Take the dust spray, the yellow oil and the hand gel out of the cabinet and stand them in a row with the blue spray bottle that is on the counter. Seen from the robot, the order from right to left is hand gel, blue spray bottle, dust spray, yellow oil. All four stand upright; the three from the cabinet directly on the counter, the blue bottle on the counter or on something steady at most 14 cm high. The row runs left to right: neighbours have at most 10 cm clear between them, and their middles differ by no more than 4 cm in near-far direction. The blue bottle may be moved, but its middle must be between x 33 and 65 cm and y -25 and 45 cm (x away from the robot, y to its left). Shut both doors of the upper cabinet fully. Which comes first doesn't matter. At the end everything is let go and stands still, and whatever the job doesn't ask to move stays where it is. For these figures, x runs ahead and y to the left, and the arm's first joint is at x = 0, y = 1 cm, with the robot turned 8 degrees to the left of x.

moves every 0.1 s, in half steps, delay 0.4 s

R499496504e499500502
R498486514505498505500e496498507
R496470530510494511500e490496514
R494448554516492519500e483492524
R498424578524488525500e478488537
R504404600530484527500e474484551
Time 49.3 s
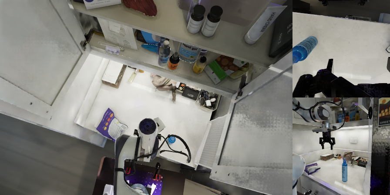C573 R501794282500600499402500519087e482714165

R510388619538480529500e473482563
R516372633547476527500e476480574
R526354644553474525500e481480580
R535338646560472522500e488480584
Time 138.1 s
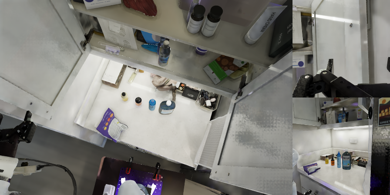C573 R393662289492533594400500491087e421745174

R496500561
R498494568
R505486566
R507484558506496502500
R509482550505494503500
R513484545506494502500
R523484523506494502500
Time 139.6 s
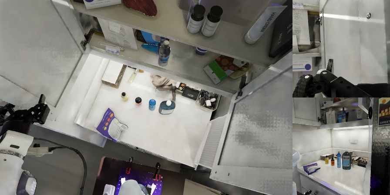C573 R405662303495535594400499495087e422742180

R571506474507502496500
R580508474509504496500
R585508475510504494500
R575508477510504494500
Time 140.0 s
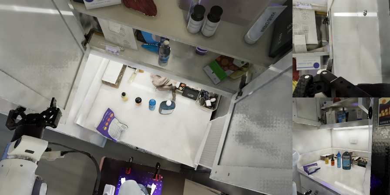C573 R415661300495534594400498495087e423742177

R580506478508504494500
R588506480508506494500
R575504483508504494500
R582504487509504496500
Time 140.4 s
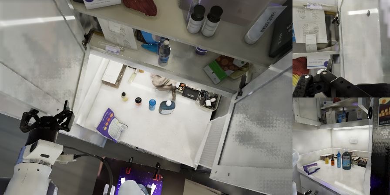C573 R427661298497534594400498498087e423742174

R588504488509504496500
R575504489508504494500
R580504495508504494500
R587502499508506494500
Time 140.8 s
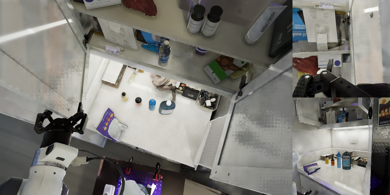C573 R438661297500533594400498501087e423742173

R577500500508504494500
R585500506507506496500
R592498510507506496500
R582496510508506494500
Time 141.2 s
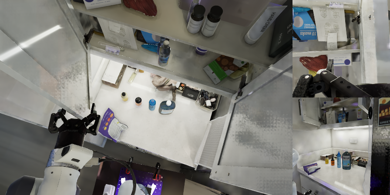C573 R448662297503532595400498504087e424741173

R590496514506508493500
R592496519506508493500
R579496515506508493500
R584496520508508494500
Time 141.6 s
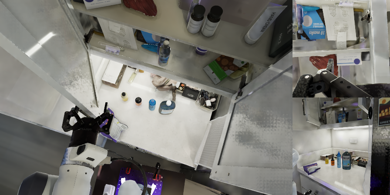C573 R459662299506531595400497507087e425740174

R588496526508508494500
R575498522506508493500
R579498531506508493500
R582498541506508493500
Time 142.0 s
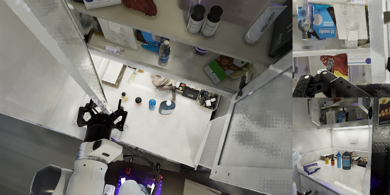C573 R470662302509531595401498511087e426737177

R569498535506508493500
R572498542506508493500
R574494547506508491500
R561492541506508491500
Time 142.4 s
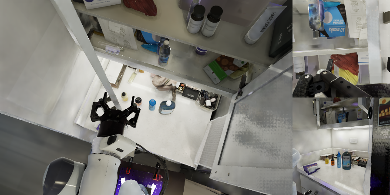C573 R481662306513530594401497515087e428734180

R564490548508508494500
R568488556508508494500
R557488549508506494500
R560488555506506493500
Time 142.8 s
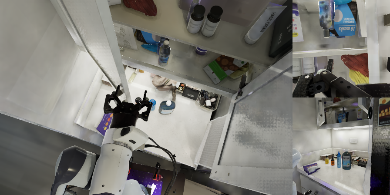C573 R491663312518530594402498519087e430731185

R562486562506508493500
R550486555506506493500
R552486562508508494500
R554486568508508494500
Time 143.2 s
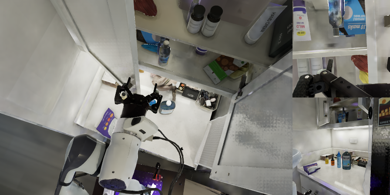C573 R500664319522529593403498524087e433728190

R545486558508508494500
R547486564507508496500
R546486566507510496500
R540486558507508498500
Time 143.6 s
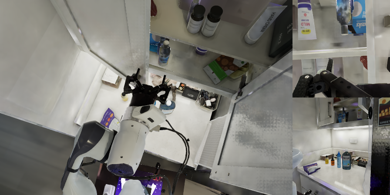C573 R507663328526528592404499528087e436725197

R537488555507508498500
R530488550505508497500
R527488547505508497500
R522488541505508497500
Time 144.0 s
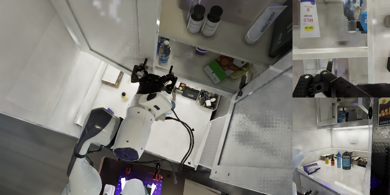C573 R514663337530527591405500531087e440723204

R517490529505506497500
R514492525505506497500
R513492522505506497500
R513494522505508497500
